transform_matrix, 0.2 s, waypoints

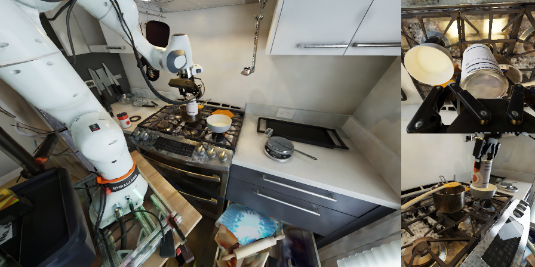R 513 120 259, 23 8 -97, -30 96 1, 77. Camera -13 -456 570, 58 56 -59, 68 -73 -2
matrix: -0.927 -0.296 0.230 0.513 -0.285 0.955 0.081 0.120 -0.243 0.009 -0.970 0.259; gripper: 0.077

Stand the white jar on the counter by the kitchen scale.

matrix: -0.946 -0.237 0.223 0.530 -0.230 0.972 0.056 0.072 -0.230 0.002 -0.973 0.268; gripper: 0.037
